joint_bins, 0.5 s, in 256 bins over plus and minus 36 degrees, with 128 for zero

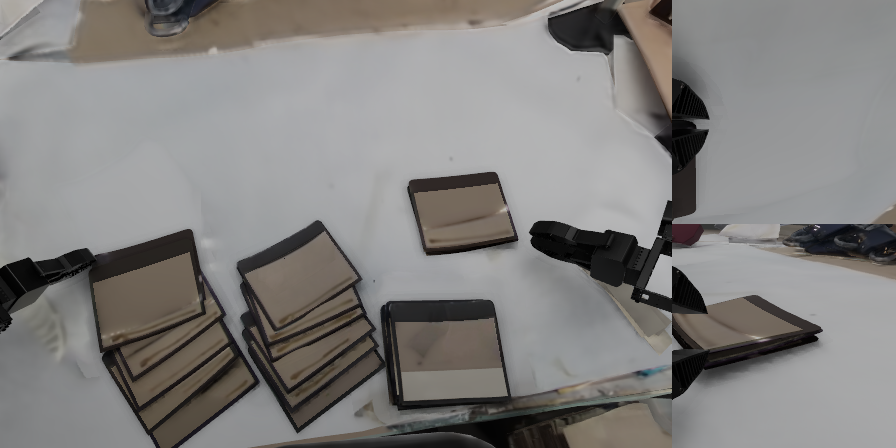R joints -48 -98 81 -97 -143 32 26, 406 -403 66, 65 62 -44, -24 -39 -89, 29. L joints -4 66 3 -83 110 57 6, 487 430 30, 61 -44 -66, 16 -75 64, 8. Camera 149 4 720, 45 -6 -89, -14 -99 0

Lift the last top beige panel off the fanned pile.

128 128 128 128 128 128 128 81 149 124 145 138 107 120 60 0
